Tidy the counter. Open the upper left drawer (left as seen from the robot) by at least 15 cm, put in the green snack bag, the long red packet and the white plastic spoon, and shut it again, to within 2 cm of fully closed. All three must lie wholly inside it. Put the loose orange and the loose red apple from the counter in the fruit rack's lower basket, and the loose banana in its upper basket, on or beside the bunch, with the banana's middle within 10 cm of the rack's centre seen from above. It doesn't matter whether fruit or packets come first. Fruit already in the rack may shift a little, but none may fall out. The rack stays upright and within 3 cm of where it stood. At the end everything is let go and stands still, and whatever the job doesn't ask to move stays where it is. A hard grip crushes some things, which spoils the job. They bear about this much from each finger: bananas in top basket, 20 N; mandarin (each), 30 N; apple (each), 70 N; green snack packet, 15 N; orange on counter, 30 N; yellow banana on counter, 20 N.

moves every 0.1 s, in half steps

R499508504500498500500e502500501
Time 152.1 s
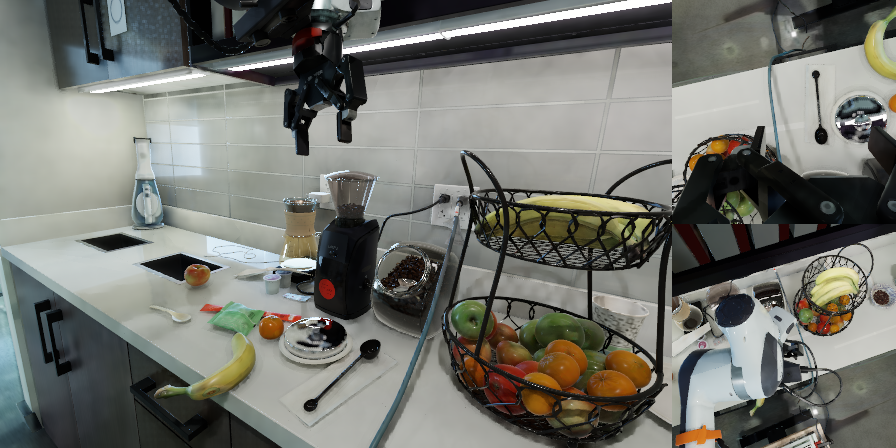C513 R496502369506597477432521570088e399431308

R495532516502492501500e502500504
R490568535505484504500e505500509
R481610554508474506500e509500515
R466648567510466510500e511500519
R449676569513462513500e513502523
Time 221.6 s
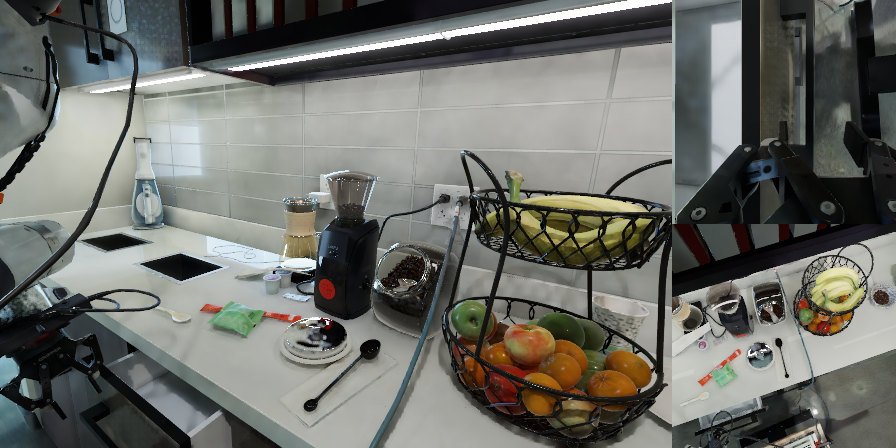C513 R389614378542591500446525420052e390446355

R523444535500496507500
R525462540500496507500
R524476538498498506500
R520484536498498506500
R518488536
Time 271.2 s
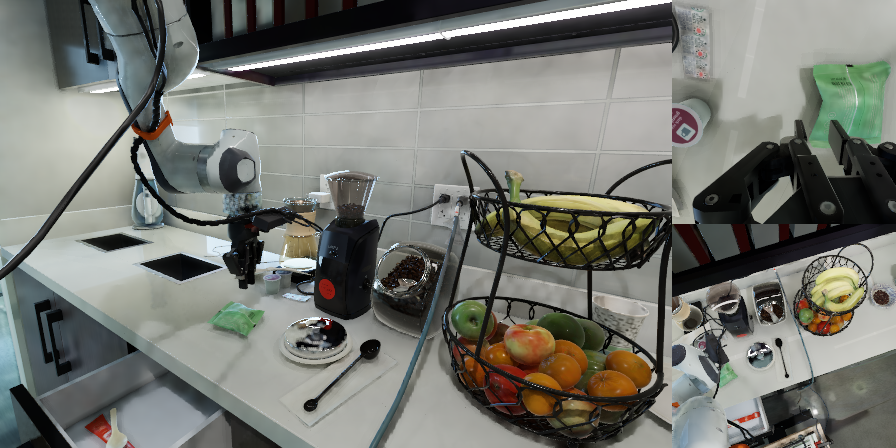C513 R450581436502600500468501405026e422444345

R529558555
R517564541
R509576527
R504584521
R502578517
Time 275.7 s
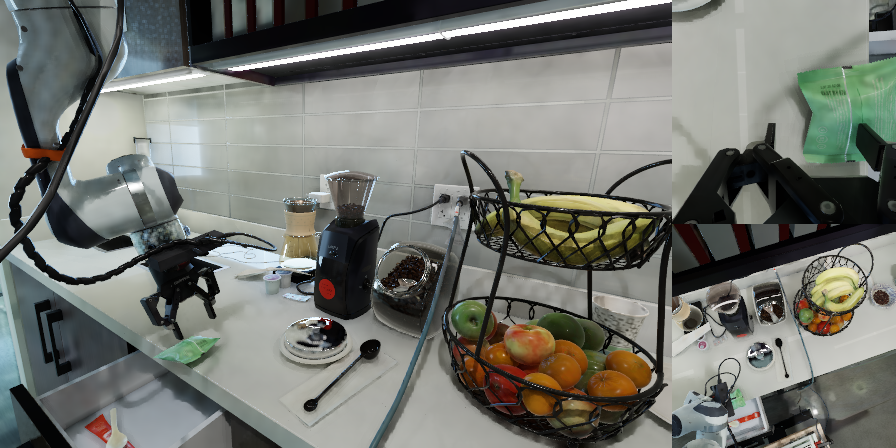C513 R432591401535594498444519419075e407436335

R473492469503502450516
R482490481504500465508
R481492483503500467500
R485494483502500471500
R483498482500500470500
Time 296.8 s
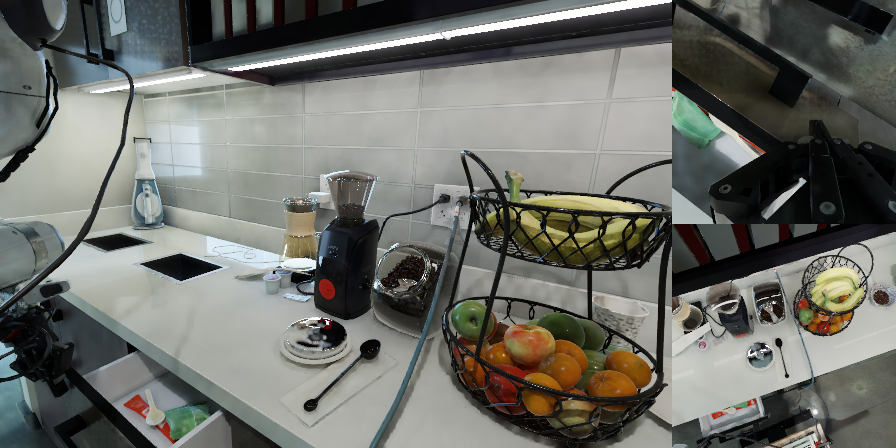C513 R371618389536593497407536510000e384452361

R561510598534488463500
R552508583529490469500
R556510591531490466500
R556510594532490464500
R551508585530490468500
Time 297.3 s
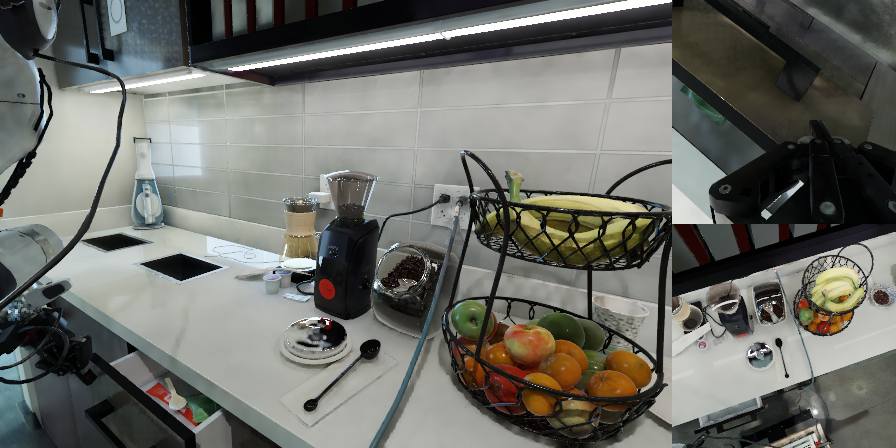C513 R378619399551585513414550510000e379455364

R549510583529490469500
R546508578528492471500
R543506576526492472500
R539506570524494475500
R534504564521494479500
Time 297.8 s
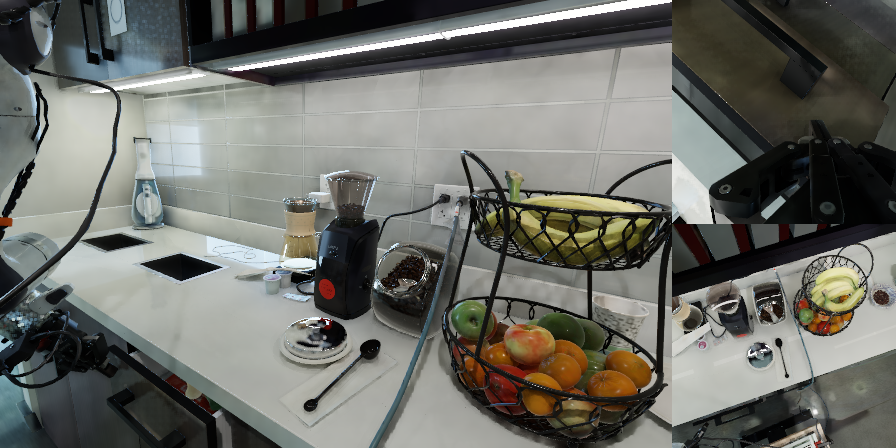C513 R383621407561576523420559513000e374459366

R530504559519494482500
R529502555518494483500
R527500554517494485500
R527498554517494485500
R527498554517494485500
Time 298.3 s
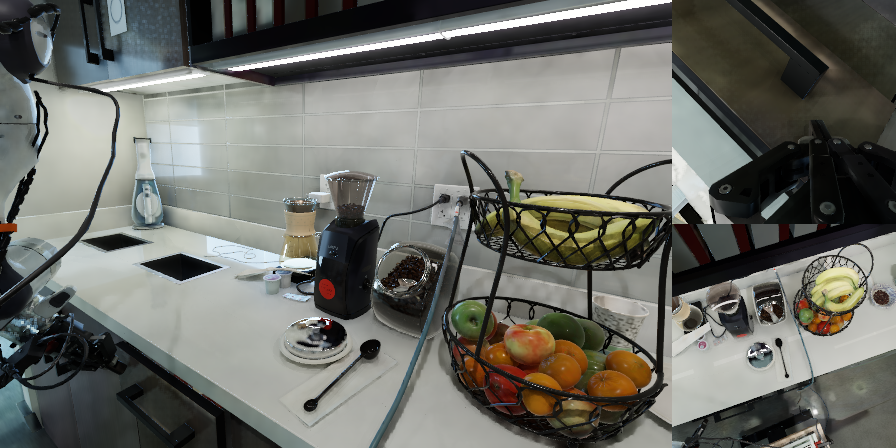C513 R386622411564572527424563514000e372462368

R523498548515494487500
R520498543514496488500
R516498538513496493500
R515496537513496493500
R513496535510496493500
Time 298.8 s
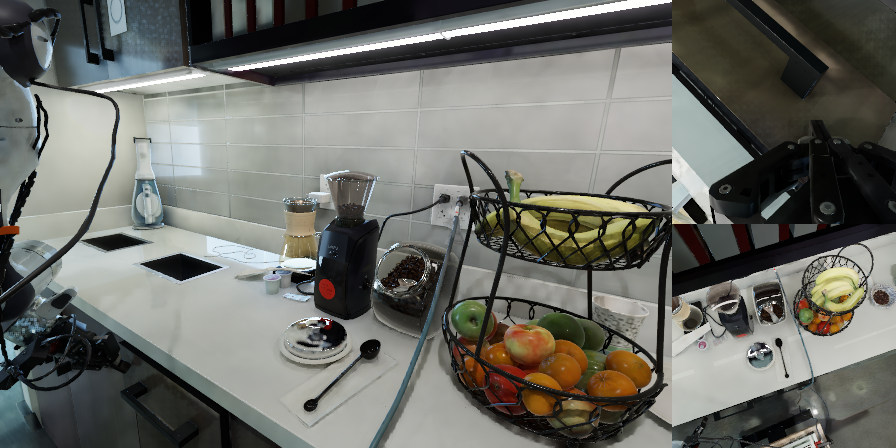C513 R387622412566570528425564515000e371463369

R513494535510496493500
R511494531510496493500
R506494525506496495500
R501496516
R498498506
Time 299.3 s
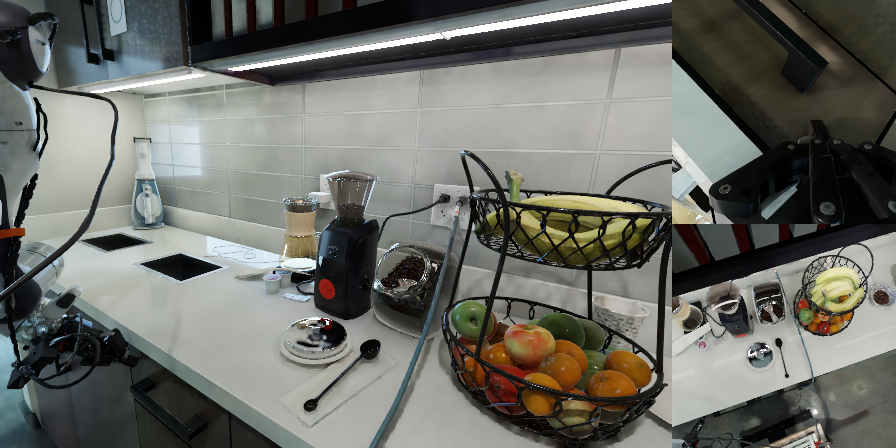C513 R389621417567566533427566517000e370465369

hold
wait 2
R480480487
R460460477
R451444472
R448434463
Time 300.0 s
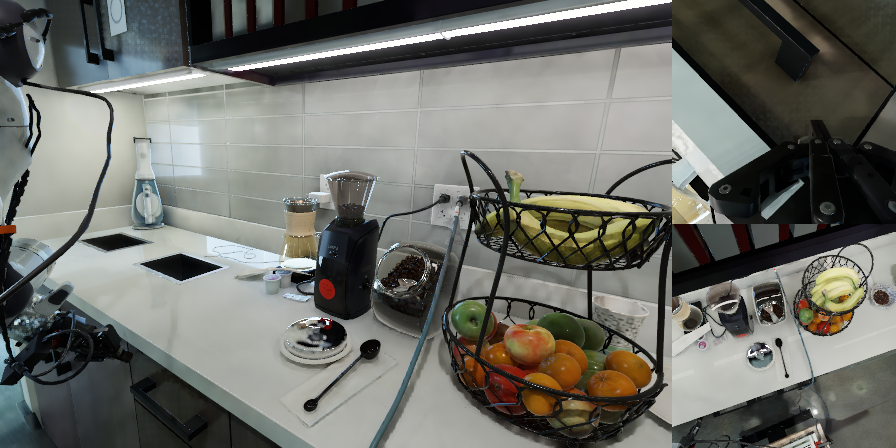C513 R384618418567566535427566517000e369462367

R445404447497504500540
R443378436494504501540
R439356428493502500540
R439342425493500500540
R464380435493500500540
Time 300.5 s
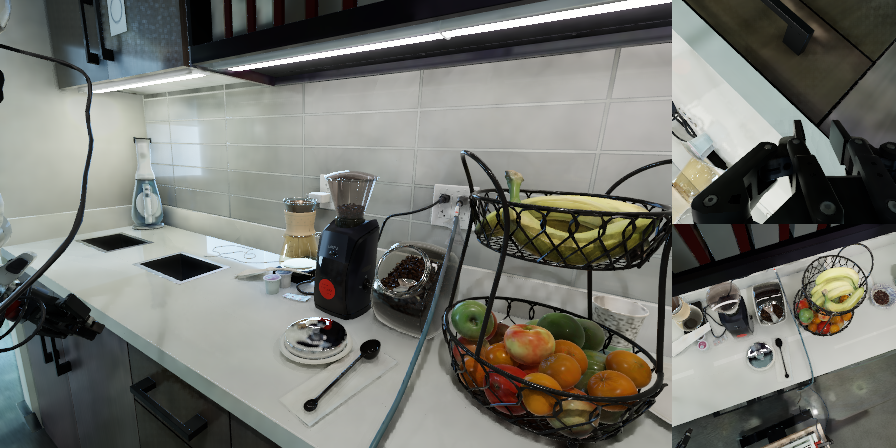C513 R370599414567565535427565519033e370451355

R490422444493500500540
R511464453492502501540
R520488457490504500540
R518498461490504500533
R514498465492504501525
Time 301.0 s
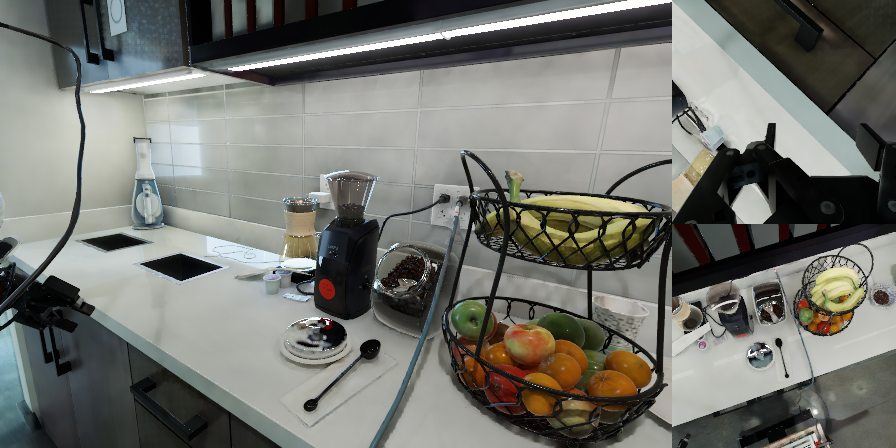C513 R369593410567565535427566518075e372446348

R509494472493502502517
R503492482496500502508
R497492490
R495496496
R496502499
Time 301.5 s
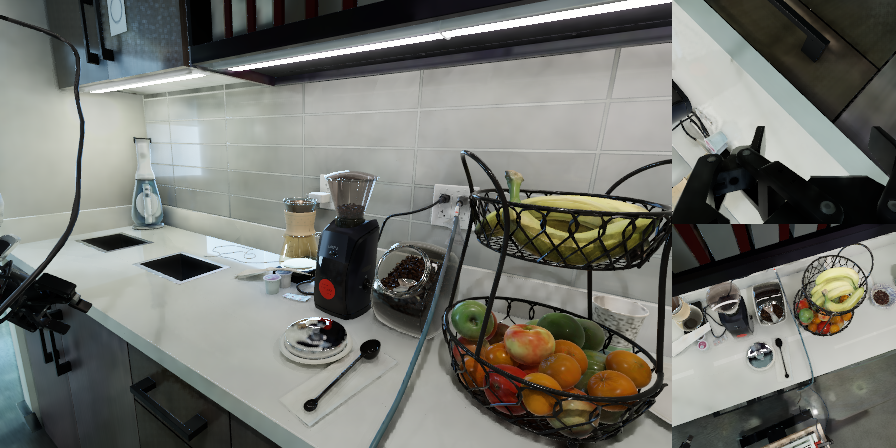C513 R370591407568566533427566517088e373444346

R497506500
R497506500
R498506503
R498506503
R498504503
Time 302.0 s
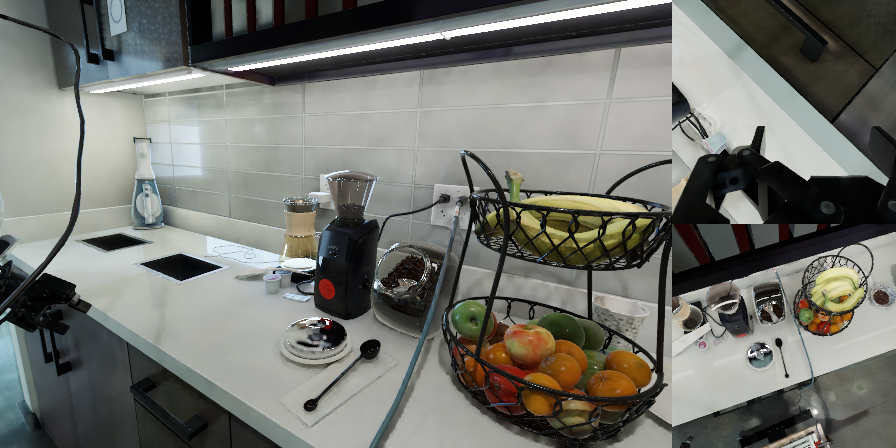C513 R370591407567566533427566517088e373444346

R499504502
R499504502
R499504502
R499504502
R500504503
R500504503
R499504502
R500504503
R499502504
R499502504
R498500506
R498500506
R499500504
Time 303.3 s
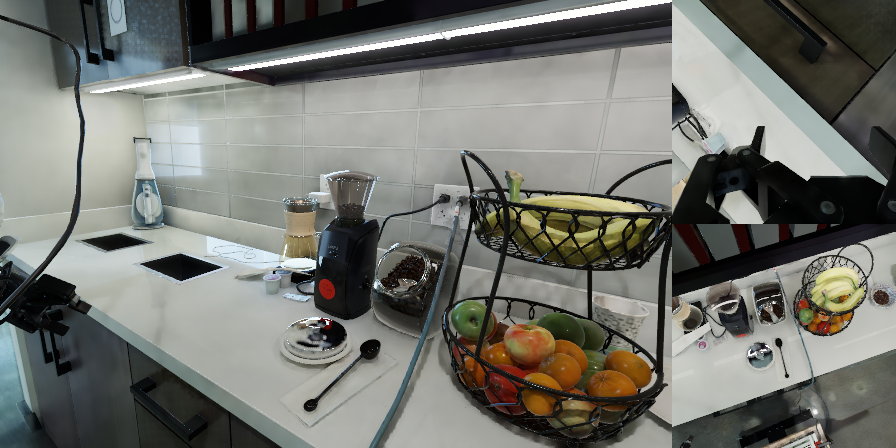C513 R370592407567567533427566517088e373444347

done
